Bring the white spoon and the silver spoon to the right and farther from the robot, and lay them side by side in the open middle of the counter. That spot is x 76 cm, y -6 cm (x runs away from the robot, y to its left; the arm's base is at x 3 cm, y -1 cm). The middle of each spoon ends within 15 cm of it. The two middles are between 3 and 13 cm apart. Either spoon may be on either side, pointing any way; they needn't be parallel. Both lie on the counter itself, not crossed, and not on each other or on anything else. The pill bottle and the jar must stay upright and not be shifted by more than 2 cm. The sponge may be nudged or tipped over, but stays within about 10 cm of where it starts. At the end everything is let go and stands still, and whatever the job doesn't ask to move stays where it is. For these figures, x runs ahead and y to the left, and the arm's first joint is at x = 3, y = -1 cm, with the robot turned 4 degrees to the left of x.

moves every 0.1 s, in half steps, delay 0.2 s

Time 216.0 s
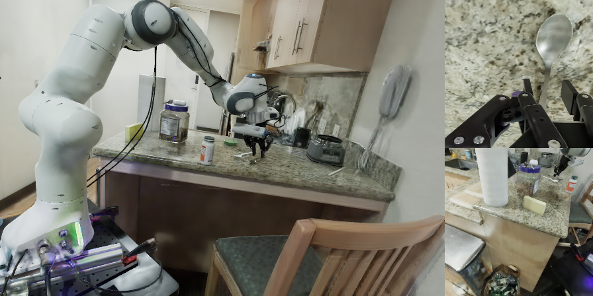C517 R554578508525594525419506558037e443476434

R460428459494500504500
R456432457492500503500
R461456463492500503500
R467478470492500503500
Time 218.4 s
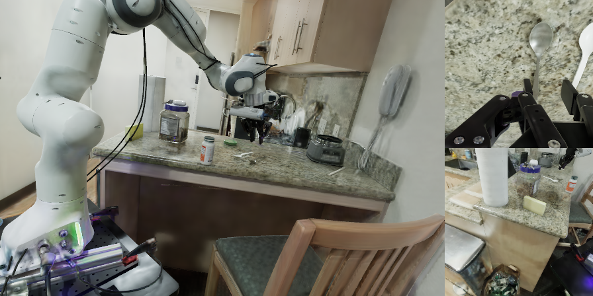C517 R548563502524594523419506558037e436468425

R503500503
R503500503
R503500503
R503500503
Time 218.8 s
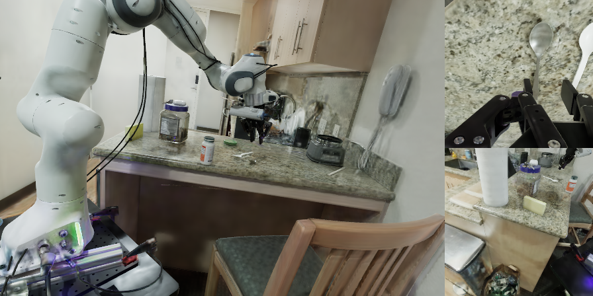C517 R548563502524594523419506558037e436468425

R503500503
R503500503
R504500501
done
